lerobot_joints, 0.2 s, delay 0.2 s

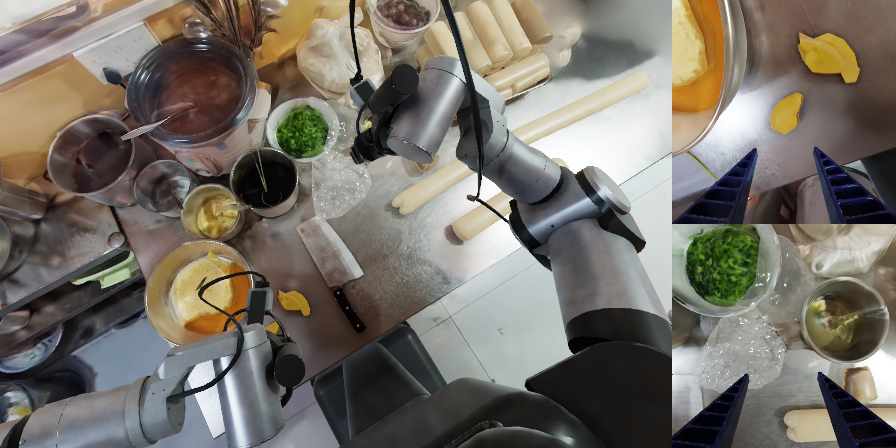R joints -45 -49 18 -103 -47 97 -58, 472 -274 148, 41 -1 -91, 4 -100 3, 71. L joints -79 53 -82 -136 68 88 15, 227 127 92, 11 8 -99, -50 -86 -13, 57. Camera 230 -40 772, 20 -12 -97, -51 -86 0
{"right_j1.pos": -44.7, "right_j2.pos": -49.0, "right_j3.pos": 18.1, "right_j4.pos": -102.7, "right_j5.pos": -47.4, "right_j6.pos": 96.7, "right_j7.pos": -57.6, "right_grip.pos": 68, "left_j1.pos": -79.1, "left_j2.pos": 52.5, "left_j3.pos": -82.2, "left_j4.pos": -136.0, "left_j5.pos": 67.9, "left_j6.pos": 88.2, "left_j7.pos": 14.9, "left_grip.pos": 56}

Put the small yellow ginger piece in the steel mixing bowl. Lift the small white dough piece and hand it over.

{"right_j1.pos": -48.1, "right_j2.pos": -58.6, "right_j3.pos": 23.0, "right_j4.pos": -84.0, "right_j5.pos": -59.2, "right_j6.pos": 97.9, "right_j7.pos": -74.9, "right_grip.pos": 70, "left_j1.pos": -79.1, "left_j2.pos": 52.5, "left_j3.pos": -82.2, "left_j4.pos": -136.0, "left_j5.pos": 67.9, "left_j6.pos": 88.3, "left_j7.pos": 14.9, "left_grip.pos": 56}
